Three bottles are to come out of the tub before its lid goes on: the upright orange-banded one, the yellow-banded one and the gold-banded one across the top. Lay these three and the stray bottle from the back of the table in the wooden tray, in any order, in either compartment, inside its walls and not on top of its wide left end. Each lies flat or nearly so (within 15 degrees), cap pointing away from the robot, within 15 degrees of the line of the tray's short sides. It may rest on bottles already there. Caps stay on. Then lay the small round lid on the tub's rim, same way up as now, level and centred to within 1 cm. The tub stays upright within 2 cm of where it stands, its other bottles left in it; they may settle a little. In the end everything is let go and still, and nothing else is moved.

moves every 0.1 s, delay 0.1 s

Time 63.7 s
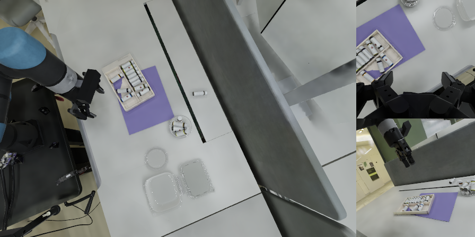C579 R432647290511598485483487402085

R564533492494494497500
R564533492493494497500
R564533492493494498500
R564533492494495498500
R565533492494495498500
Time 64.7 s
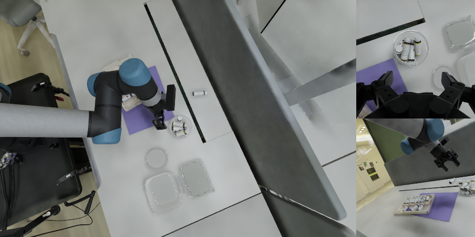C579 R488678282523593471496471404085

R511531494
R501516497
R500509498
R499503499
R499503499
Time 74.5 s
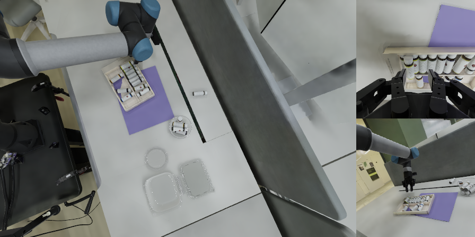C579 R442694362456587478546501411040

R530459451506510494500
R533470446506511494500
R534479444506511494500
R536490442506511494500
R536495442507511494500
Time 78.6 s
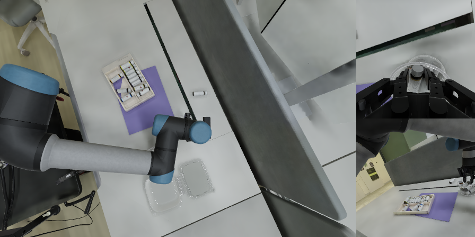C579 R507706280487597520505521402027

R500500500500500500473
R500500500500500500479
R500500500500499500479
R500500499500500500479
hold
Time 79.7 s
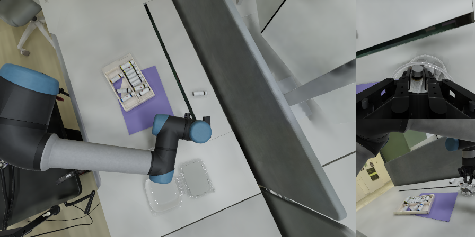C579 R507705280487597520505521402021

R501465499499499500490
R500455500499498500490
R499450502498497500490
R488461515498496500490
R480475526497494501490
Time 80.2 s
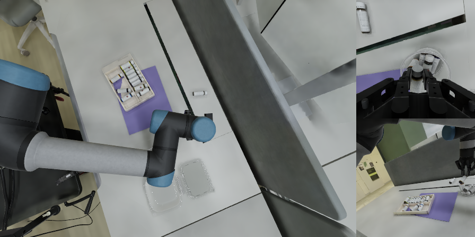C579 R505689281485597518508519402021

R466491542496492502490
R461497548495490502490
R455501555494490502490
R456501554495490503490
R455501555495490503490
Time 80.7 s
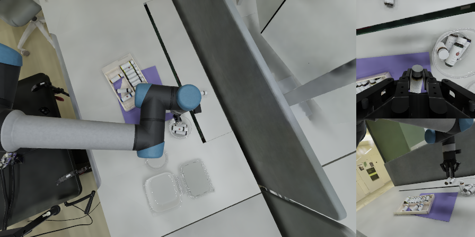C579 R487689302479597508521512403021

R455502554495490503490
R454502555494490503490
R454502555494490503490
R454502555495489503490
R455502554495489503490
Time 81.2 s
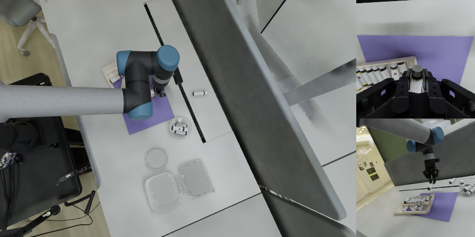C579 R466692326473596496536506407021

R456504553495490503490
R457506551495491502490
R462508544496493502490
R468509538497494501490
R472511533498496501490
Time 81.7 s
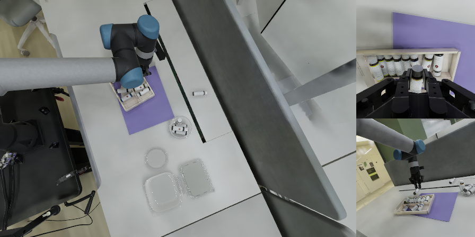C579 R448695348470594485548501412021

R473513533498496501490
R477513526498497501490
R482511521498497501490
R491506510
R496503505
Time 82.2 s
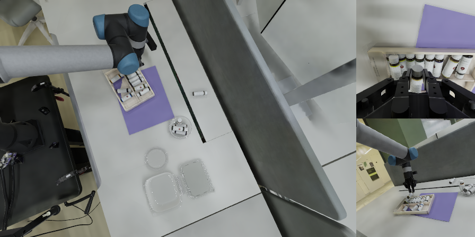C579 R439700358470593481552500415021

hold
hold
R500508500501499500490
R500517500501498499490
R500520500
R500516500500498500490
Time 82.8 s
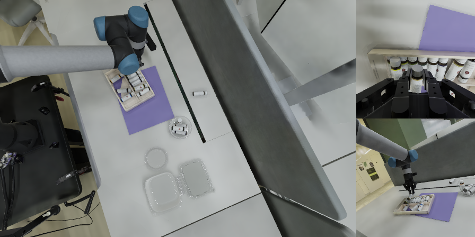C579 R439705359471594481554500416021

R499512500
R499510500
R500506500
R500503500
R500501500500500500514
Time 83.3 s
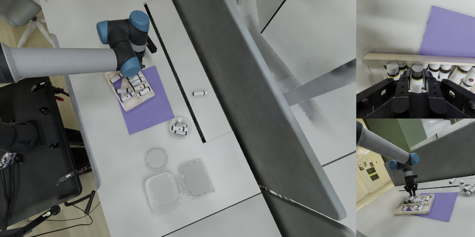C579 R439709358471594481555500416021

R500500500500500500509
R499500500500500500509
hold
hold
hold
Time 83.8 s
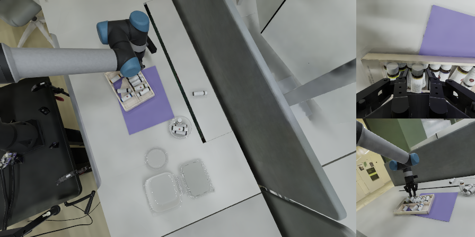C579 R439709358471594481555500416029

hold
R502489501
R504479501
R511471489504497497511
R516470476508494495511
R525469457513489493509
R530468448516487492500
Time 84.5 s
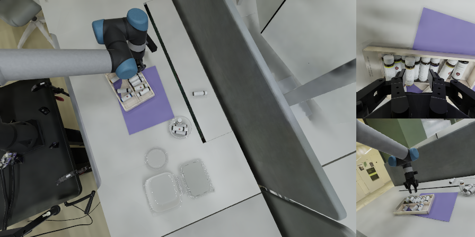C579 R444699351476596487560504420040

R534473440518486491500
R535477438518486490500
R536487436518486490500
R536492435518486491500
R536498435518486491500
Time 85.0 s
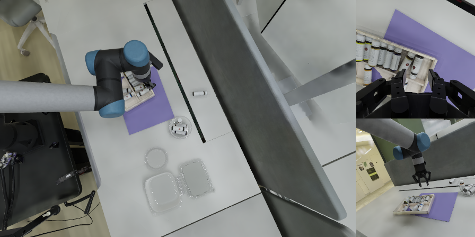C579 R460691324490599511578515439040

R536498434517486491500
R535499434517486490500
R535499434517486491500
R535500435518486491500
R536500435518486491500
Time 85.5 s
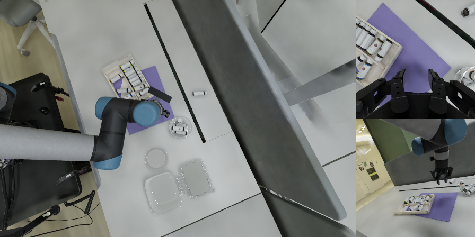C579 R476690294498593536591516463040

R535501434517486491500
R535501434517487491500
R535501434517486491500
R535501434518486491500
R533501438516487492500
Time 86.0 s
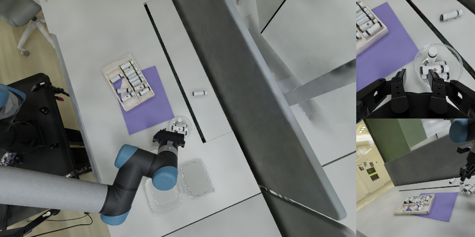C579 R492690265499580561599510488040

R530501443515489492500
R522501458511492494500
R516500469508494495500
R508501485503497498500
R504501492
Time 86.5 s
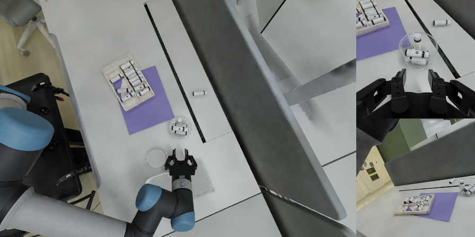C579 R501690247497569573600502502040

R500501498
hold
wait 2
R500501509500500500488
R500502519500500500488
R499503534500500500490
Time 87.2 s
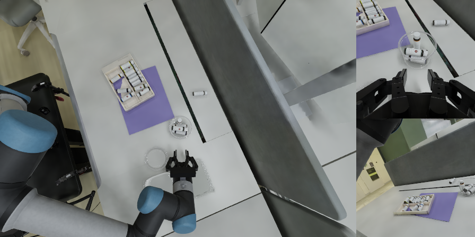C579 R501692250497569573600502502028

R498501542
R498501549
R498500550500500499500
R498502547
R498502544
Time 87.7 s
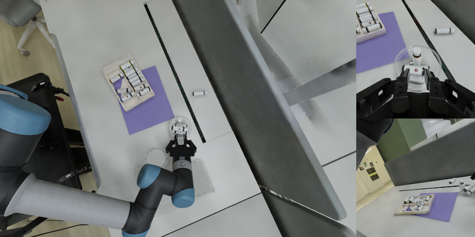C579 R500694270497569573600502502028

R499505534
R499506526
R499508519
R499511518
R499510514
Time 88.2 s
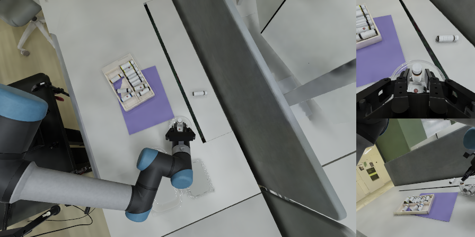C579 R500697281498569572600501502028

R499509512
R499507510
R499508510
R499506507
R498504504
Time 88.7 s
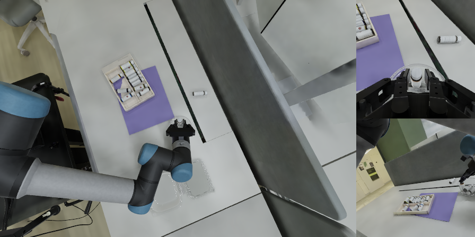C579 R500700285498569572600501502028

R498502502
R499501502
hold
hold
R499500501500500499472
R499500501500500499472
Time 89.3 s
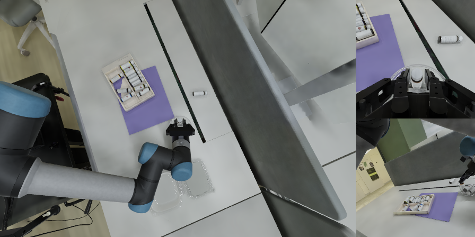C579 R500701285498569573600501502025

R500500501500500500475
R500499500500500500480
R500499500500500500480
R500500500500500500480
hold
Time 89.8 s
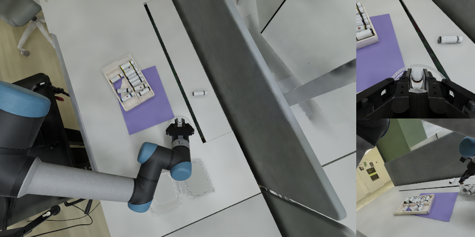C579 R500701285498569573600501502020

hold
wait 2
R500494499
R500488499
R500476498499501500490
R501467497498501500490
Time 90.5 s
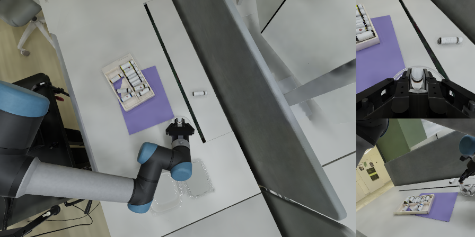C579 R500698285497569573600502502020

R501455496497502501490
R501449496496502502490
R496455503493504503490
R491465510489506505490
R481484524483510508490
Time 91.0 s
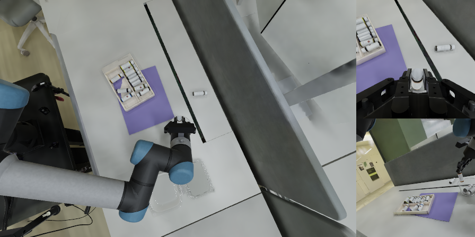C579 R498680286498575566600506497020

R474496533479513511490
R467506542475516513490
R466508544474517514490
R465508545473517514490
R464508545474517514490
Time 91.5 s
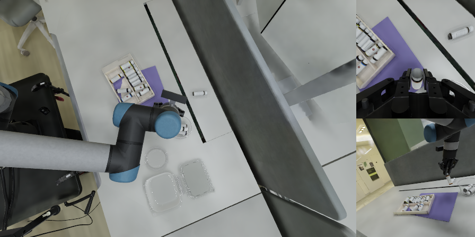C579 R484682303492593535593519468020

R463508545473517514490
R463508545473517514490
R464508545473517514490
R464509545473517515490
R463512546474517515490
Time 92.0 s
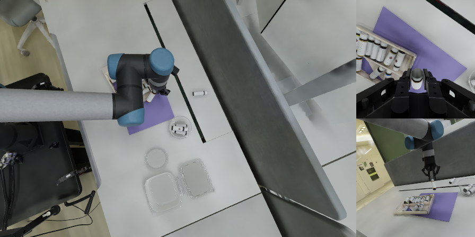C579 R467686323474597497575518437020

R463514547474516514490
R467518543478514512490
R471519538481512510490
R475522532485510508490
R476523530487508507490
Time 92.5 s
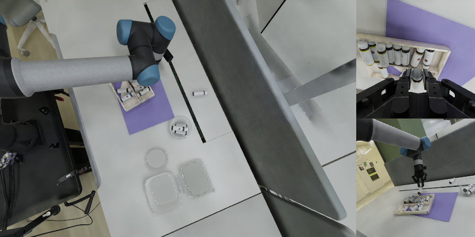C579 R452694342454585474557505418020

R482521523491505505490
R486517518493504504490
R494509509497502501490
R498504504
hold
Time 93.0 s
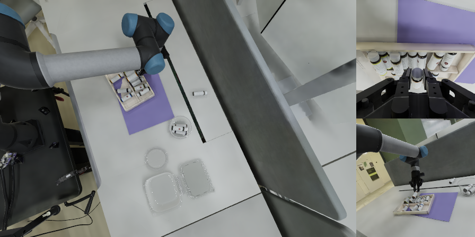C579 R447701349448580469552500415020

hold
hold
R500508500499500502490
R500517500497500504490
R500520500497500505490
R500518500498500503490
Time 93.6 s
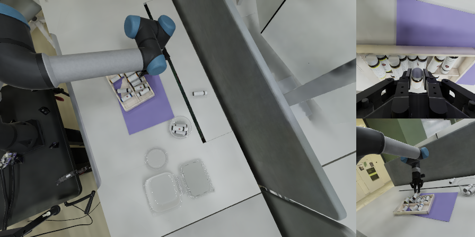C579 R447705349445577467552500415020

R500513500
R500511500
R500507500
R499504500
R499503500500500501514
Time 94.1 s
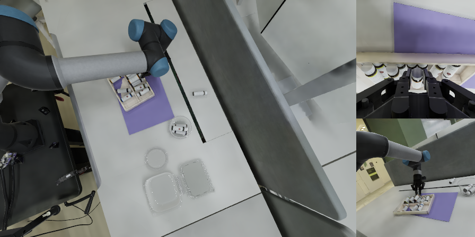C579 R447708349445576466552500414020

R499502500500500501509
R500502500500500500509
hold
hold
hold
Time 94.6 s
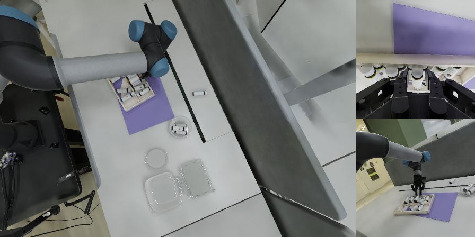C579 R447709349444576466552500414029

hold
R503490501
R506480503
R516470499501503494511
R524467495503505488511
R538469487505510479509
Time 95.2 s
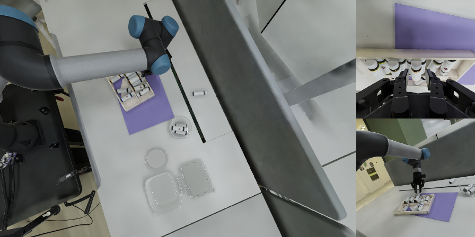C579 R452701348448580469549498413040

R547474482507512474500
R556489477507515470500
R559500476508515468500
R561512475508515468500
R561515474508515468500
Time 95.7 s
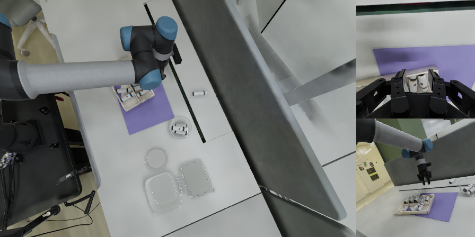C579 R476698340485598487527491404040

R562518474508515469500
R561517474508516468500
R556516476508514471500
R551517478507513473500
R537514483505509481500
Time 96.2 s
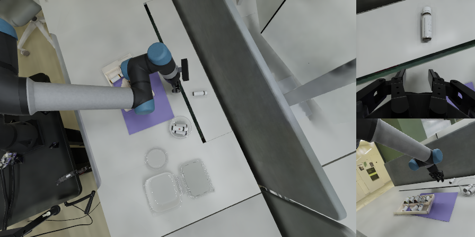C579 R503705329531595498501497400040

R526512487503507486500
R511507493501503495500
R504505496
R499503498
R500502498
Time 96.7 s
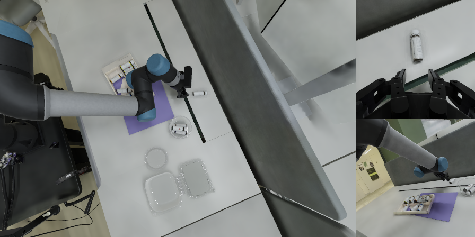C579 R510707326542591498496500400040

R500502499
R500502499
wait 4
R511501500500497500500
R522502499500494500500
R535504499500491500500
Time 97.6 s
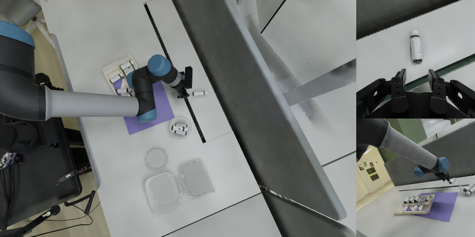C579 R513708326542591499499500400040

R540506499500490500500
R533511500500493500500
R521515500500496500500
R510516501
R507513501
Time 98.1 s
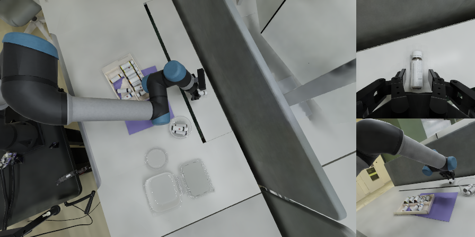C579 R526713326542591503508500400040

R505511501
R504510501
R503506500
R502502500
hold
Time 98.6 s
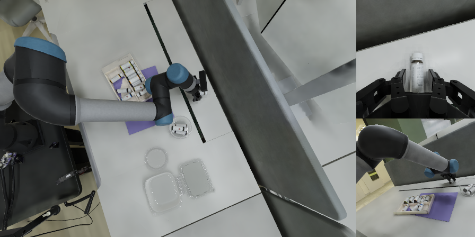C579 R527716326542591503508500400040

hold
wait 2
R500500501500500500460
R500500501500500500460
R500500500500500500463
R500500500500500500478
